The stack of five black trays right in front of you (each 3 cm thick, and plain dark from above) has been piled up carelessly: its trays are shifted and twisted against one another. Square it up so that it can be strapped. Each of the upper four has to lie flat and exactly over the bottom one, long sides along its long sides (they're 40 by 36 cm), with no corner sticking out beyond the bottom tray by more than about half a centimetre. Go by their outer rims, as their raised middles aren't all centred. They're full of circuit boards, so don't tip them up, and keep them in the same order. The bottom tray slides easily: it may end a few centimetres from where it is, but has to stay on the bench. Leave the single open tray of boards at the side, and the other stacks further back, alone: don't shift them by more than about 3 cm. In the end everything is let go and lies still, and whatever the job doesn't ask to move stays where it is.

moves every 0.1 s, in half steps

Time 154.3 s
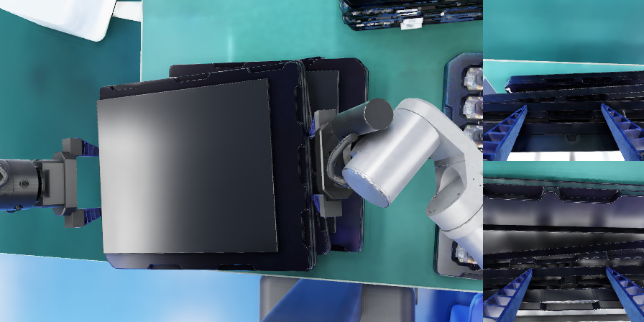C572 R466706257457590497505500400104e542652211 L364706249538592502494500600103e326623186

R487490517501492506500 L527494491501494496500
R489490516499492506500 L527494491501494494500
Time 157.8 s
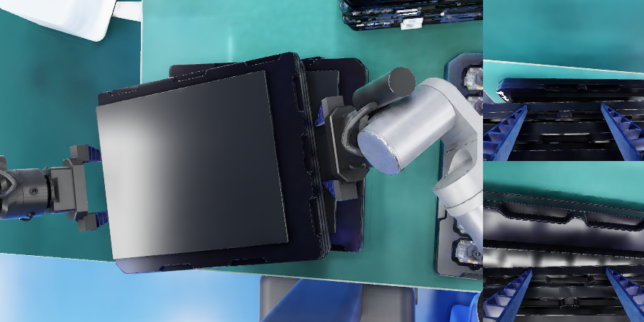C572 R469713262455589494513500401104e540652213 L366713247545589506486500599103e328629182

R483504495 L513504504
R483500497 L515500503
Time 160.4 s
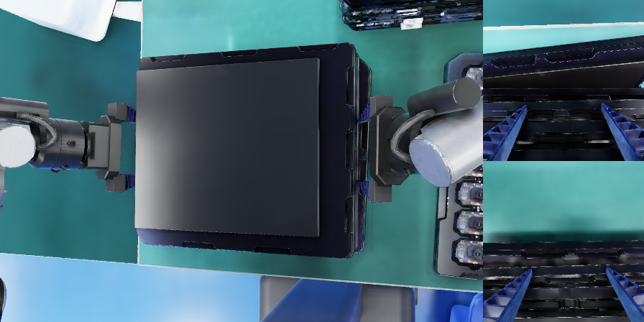C572 R486713263457590501497500400104e549651204 L384712265542591499502500600104e337638204

R491492504501502506500 L532494510501502494500
R489492504501502506500 L530494509501502494500
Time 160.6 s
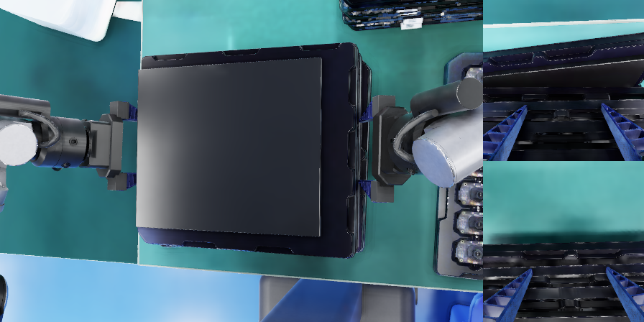C572 R487713263457590501497500400104e549651204 L385713266542591499503500600104e338638205

R491492504501502506500 L532492508501504494500
R491492504501502506500 L532492510501504494500
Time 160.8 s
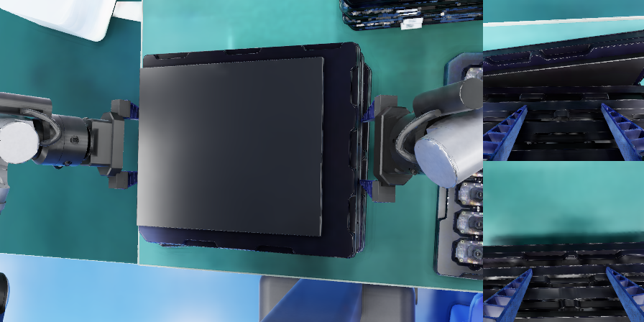C572 R487713263457590501496500400104e549651204 L385712267542591498503500600104e338639206

R488492502 L530494507501502492500
R484492503 L525494504499502492500
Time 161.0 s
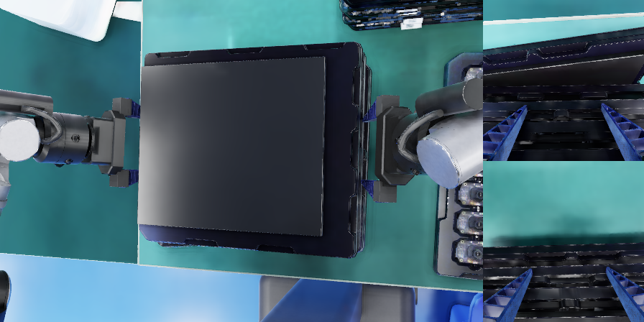C572 R488713263457590501496500400104e549651203 L386713267543590498504500600104e339639206

R484492503 L525494502499500494500
R484492503 L524492500501500494500
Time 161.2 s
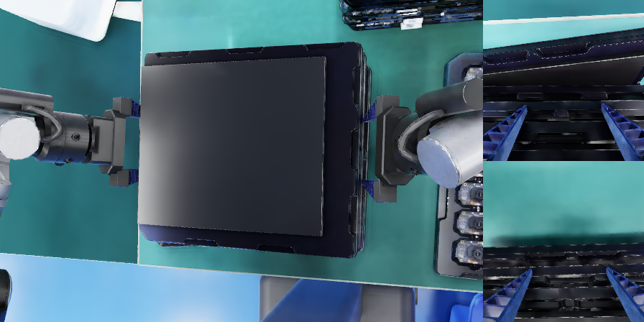C572 R488713263457590501496500400104e550651203 L386713267542591498504501600104e339639207

R482492503 L524492500501502494500
R482492503 L524492500501502494500
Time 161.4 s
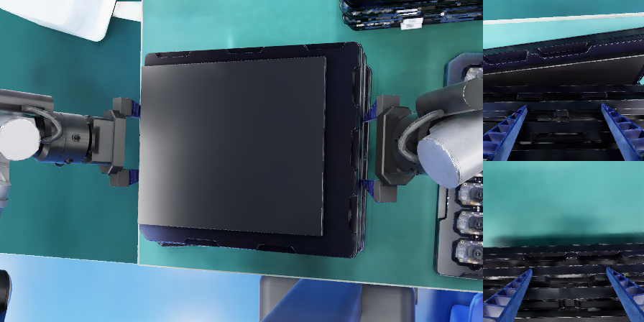C572 R488713263457590501496500400104e550651203 L386713267542591498504500600104e339639207

R482492503 L524492500501502494500
R482492503 L524494500501500494500
R482492503 L522494500501500494500
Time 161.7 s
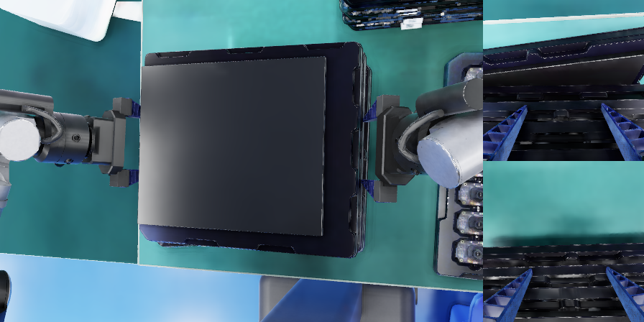C572 R488713263457590501496500400104e550651203 L386713267542591498504500600104e339639206

R482492503 L524492500501502492500
R482492503 L524492500499502492500
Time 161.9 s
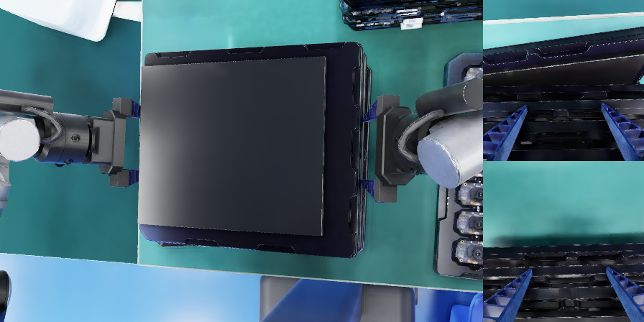C572 R488713263457590501496500400104e550651203 L386713267543590498504500600104e339639206

R482492503 L522494500499500494500
R482492503 L522494500501500494500
